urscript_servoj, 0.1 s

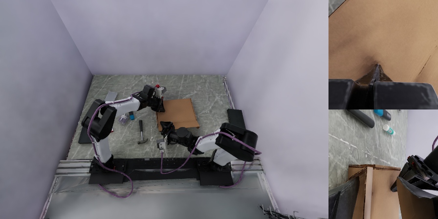R joints 60 89 15 56 -1 -72, 212 -2 88, 47 83 -30, 42 10 90, 56. L joints -33 109 69 -6 26 -12, 341 -16 79, 27 -71 -65, -61 -65 46, 0. Camera -124 5 855, 52 -3 -86, -2 -100 2
servoj([1.0480, 1.5553, 0.2587, 0.9821, -0.0147, -1.2576]) # right
rq_move(95) # right
servoj([-0.5772, 1.9109, 1.2049, -0.1106, 0.4578, -0.2036]) # left
rq_move(255) # left

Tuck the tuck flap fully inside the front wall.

servoj([1.0836, 1.6195, 0.2600, 1.0732, 0.0370, -1.2221]) # right
rq_move(96) # right
servoj([-0.5827, 1.9130, 1.2057, -0.1315, 0.4401, -0.2065]) # left
